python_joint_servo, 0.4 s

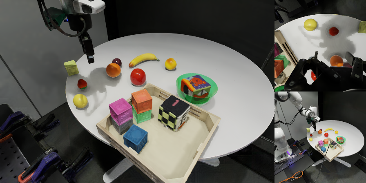R joints -3 9 10 -137 0 145 31, 500 66 164, 0 3 -100, 41 91 3, 79. Camera 210 -436 461, 56 50 -66, 64 -77 -2
arm.servo_j([-0.053, 0.149, 0.174, -2.388, -0.007, 2.539, 0.547])
arm.gripper.move(0.079)

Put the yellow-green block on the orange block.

arm.servo_j([0.042, 0.218, 0.199, -2.332, -0.087, 2.545, 0.725])
arm.gripper.move(0.080)
